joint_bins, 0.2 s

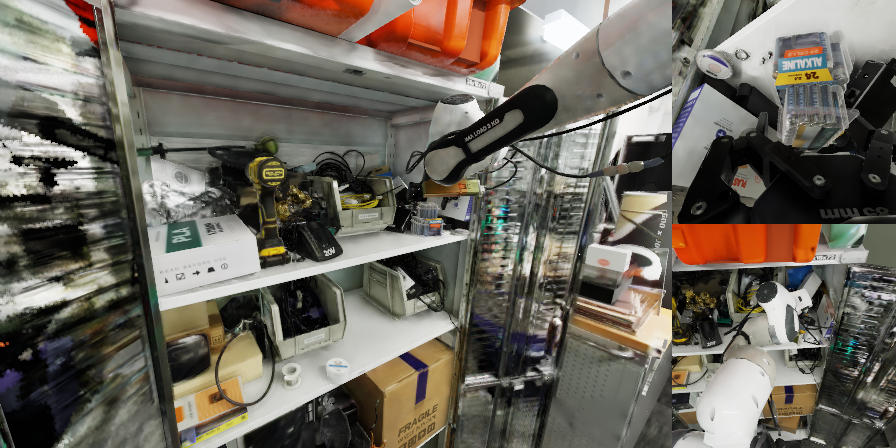R joints 6 17 -19 -95 -16 144 29, 755 -192 399, 49 -35 -80, 52 85 -6, 83. Camera 166 448 529, 86 -46 -22, -47 -88 1

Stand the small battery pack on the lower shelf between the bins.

127 128 129 128 128 128 128 238
